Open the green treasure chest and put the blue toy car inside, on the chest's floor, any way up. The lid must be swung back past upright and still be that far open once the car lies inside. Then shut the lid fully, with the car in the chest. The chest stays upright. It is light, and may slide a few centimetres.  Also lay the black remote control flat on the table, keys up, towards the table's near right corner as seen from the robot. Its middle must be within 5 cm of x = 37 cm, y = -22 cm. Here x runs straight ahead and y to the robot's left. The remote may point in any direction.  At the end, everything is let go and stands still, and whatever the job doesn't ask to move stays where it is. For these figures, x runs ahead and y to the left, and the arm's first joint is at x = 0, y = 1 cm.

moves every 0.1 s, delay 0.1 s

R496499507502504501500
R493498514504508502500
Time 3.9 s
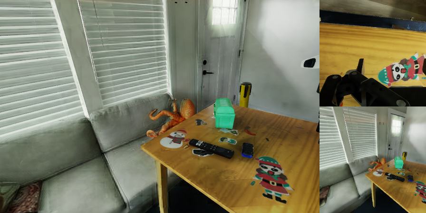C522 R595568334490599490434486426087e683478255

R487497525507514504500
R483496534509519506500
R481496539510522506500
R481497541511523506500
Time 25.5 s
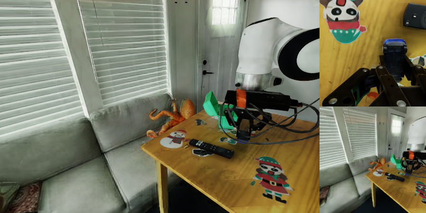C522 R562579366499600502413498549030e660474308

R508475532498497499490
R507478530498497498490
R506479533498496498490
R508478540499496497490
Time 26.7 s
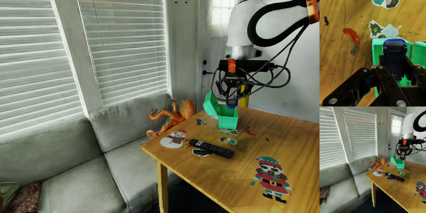C522 R565564399497600503408497540030e655478318

R510502526497498497490e500516526
R510503522497498497490
R510504518497499497490
R509505513497499497490
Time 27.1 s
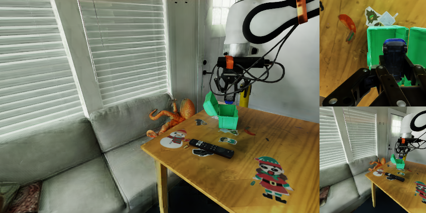C522 R565563406497600502407496538030e655481323

R510506511498499496490
R510506511498499496490
R511506511498499496490
R511507512497500496490
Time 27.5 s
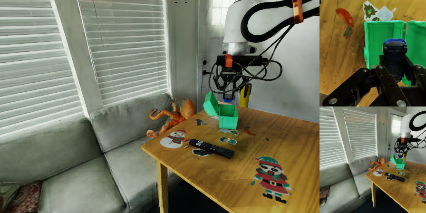C522 R565562409496600502407496536030e655482326

R511507511497500496490
R511508508497500496490
R510509505498500496490
R510509504498500496490
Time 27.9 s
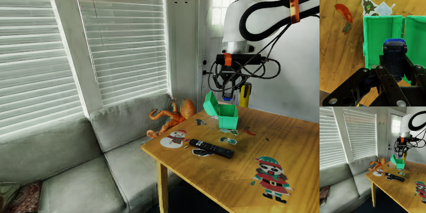C522 R565561411496600502407496536030e654484327

R510509503498500496490
R510509503498500496490
R508508502498501497490
R505506502
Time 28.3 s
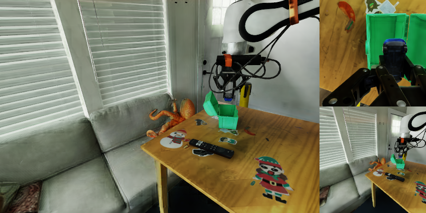C522 R567562412499600501406499535030e654484328

R502503501
hold
hold
R499498499
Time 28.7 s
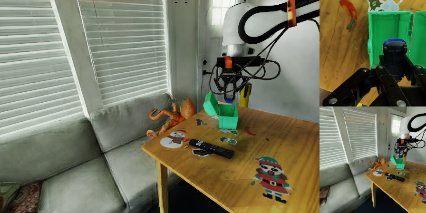C522 R568564413500600500407500536030e655486330

hold
hold
R502500499
R502500499
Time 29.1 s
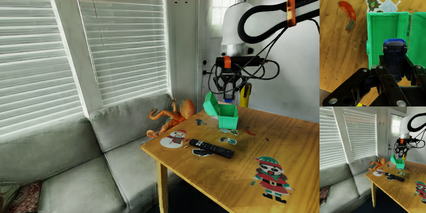C522 R568564412500600500407500536030e655486330

R502500499
R502500499
R502500499
R503509498
R503518498
R503528497
R502535498
R499538500
R497537501
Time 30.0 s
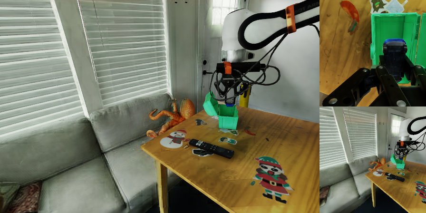C522 R569570411502600499407502537030e655486331

R495528501
R494524501500500503490e500504505
R493521501501500503490
R492520502501499503490
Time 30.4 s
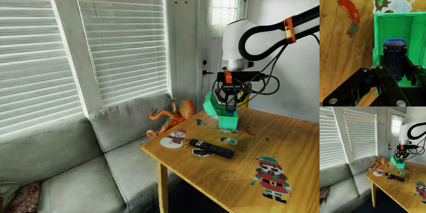C522 R570577411502600499407502537030e656487332

R492518500501499503490
R492514500
R493514501
R493514501
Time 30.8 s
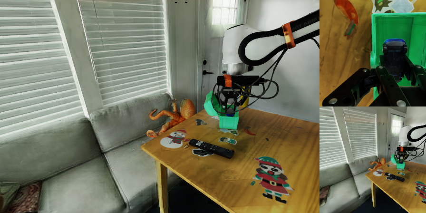C522 R570581411502600500407502537030e655487332

R492516501
R492517501
R492514501
R492511501
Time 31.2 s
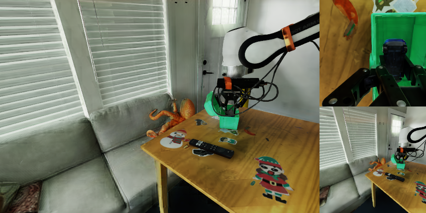C522 R570583411502600500407502536030e655488333

R492508501
R492507501
R492507501
R493506501
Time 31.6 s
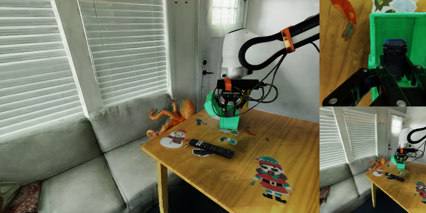C522 R570584411501600500407501536030e655488333

R495505500
R497502500
hold
hold
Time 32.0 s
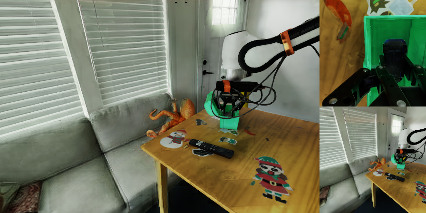C522 R568586411500600500407500536030e655489334

hold
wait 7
R501499500500500500514
R501499501500500500507
R501499500500500500507
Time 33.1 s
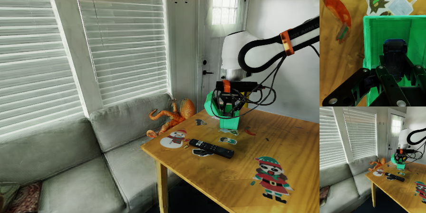C522 R568586411499600500407499536033e655489334

R501499500
hold
hold
hold
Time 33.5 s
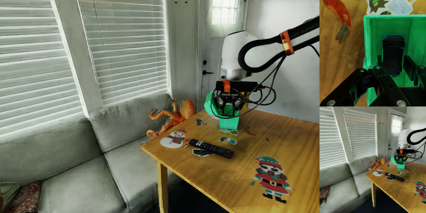C522 R568586412499600500407499536037e655489334

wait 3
R501490500
R501481500
R500460499
R499443496
R488433491497500498500
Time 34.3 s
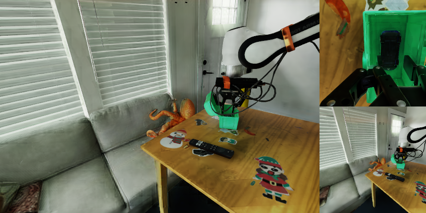C522 R568580413499600502407499537037e655488333

R478430488496499496500e474492489
R464437484495499495500e463501499
R453444483495498495500
R449463485494499495540
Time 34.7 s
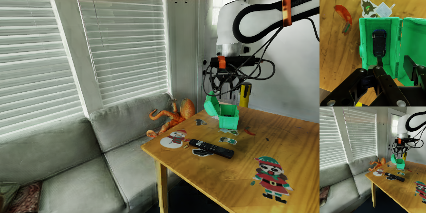C522 R562560410503600502407502537037e649485329

R449480488494500496540
R458497494493501497537
R469519500491501493527
R478533503490502489517
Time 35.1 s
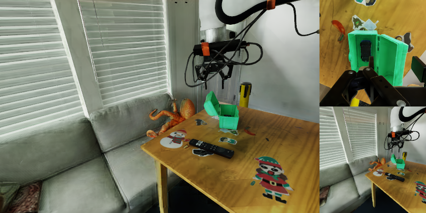C522 R548549404509600502407507536064e637489331

R484534504491502491508
R489536503491502491500
R496534502491501491500
R501531502492501491500
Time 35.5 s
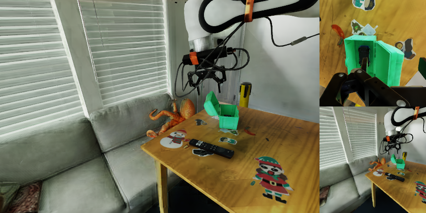C522 R544556404518598497408518536077e627497336

R501528502493501491500
R501526501493501492500
R500521501494500495500
R499520500495500497500
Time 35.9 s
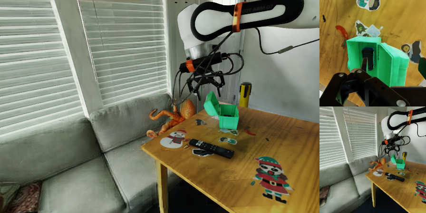C522 R545560404526596492411527536077e621503338

R501520501496499498500
R503520500496499497500
R503521500497499497500
R503521499497499497500
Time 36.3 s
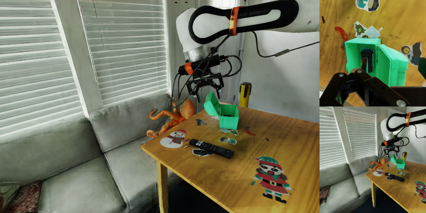C522 R545562404527596491411528536077e619505338

R503520499497499498500
R502518499497499498500
R502517499497499498500
R502516499498499498500
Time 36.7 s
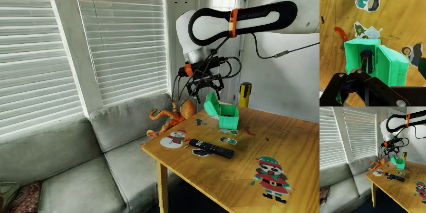C522 R545564404527596491411528536077e619505339

R502516499498499498500
R502516499498499498500
R502514500
R501510501
R501505501
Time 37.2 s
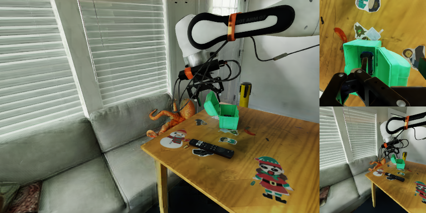C522 R545567404528595489411530535077e619506339

hold
R499497500
R499496500
R499496500
R499496500
R499496500
R500497500
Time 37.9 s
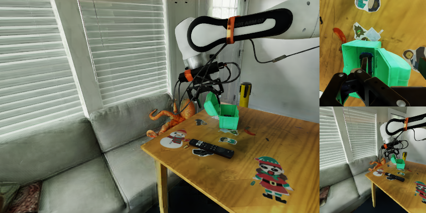C522 R545568404529595489411531535077e619507340

R500498500
hold
hold
hold
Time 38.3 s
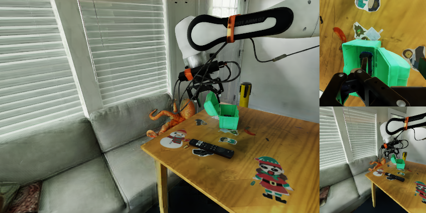C522 R545568404529595489411531535077e619507340

hold
R501500500499500500460
R501500500499500500460
R501500500499500500460
R501501500500500500460
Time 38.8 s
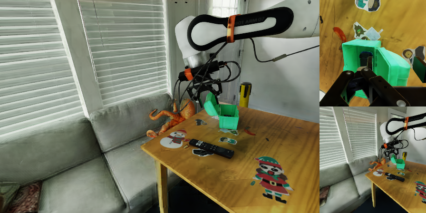C522 R545567404529595489411530534058e619507340

R501501500500500500460
R501501500500500500460
R501501500500500500464
R501501499500500500464
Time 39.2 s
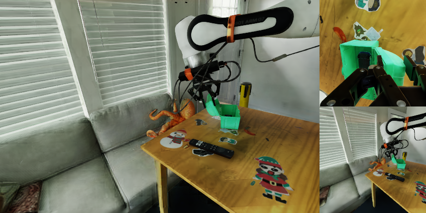C522 R545567404528595489411530534036e619507340

R501501499500500500464
R501501499
R501501499
R501501499
R501501499
R502499499501500503490
R503498498502500507490
R505496497505501514490
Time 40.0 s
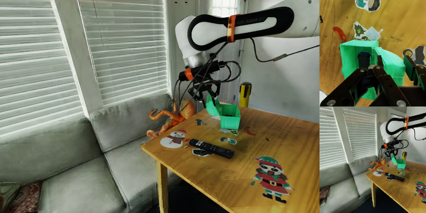C522 R545567404528596490411530534036e621505339

R508495496507501519490
R513494493509502521490
R517495489510502521490
R517496486511502521490
